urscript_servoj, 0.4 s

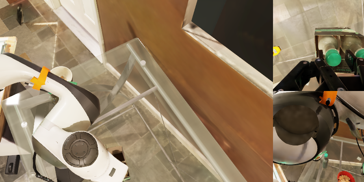R joints -40 45 5 -68 -3 114 -50, 605 -446 162, -1 1 -100, -26 97 2, 44. Camera 708 -571 971, 3 45 -89, 100 -6 0
servoj([-0.6999, 0.7940, 0.0877, -1.1890, -0.0459, 1.9860, -0.8659])
rq_move(126)

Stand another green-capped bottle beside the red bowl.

servoj([-0.6993, 0.7925, 0.0876, -1.2044, -0.0466, 2.0164, -0.8647])
rq_move(127)
